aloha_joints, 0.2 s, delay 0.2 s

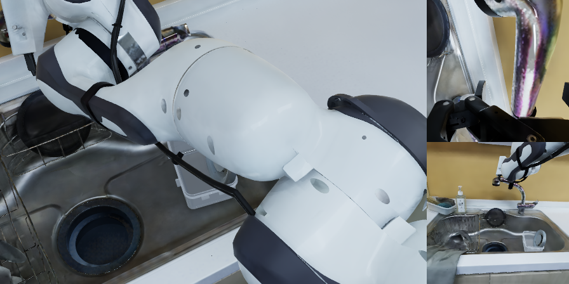R joints 36 41 -31 -76 3 156 123, 872 188 523, 71 -6 -70, 67 -23 70, 88. Camera 91 341 1153, 50 -30 -81, -51 -86 0
[0.628, 0.719, -0.533, -1.325, 0.046, 2.716, 2.142, 1.00]

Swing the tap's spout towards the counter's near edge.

[0.590, 0.790, -0.515, -1.227, 0.058, 2.701, 2.133, 1.00]
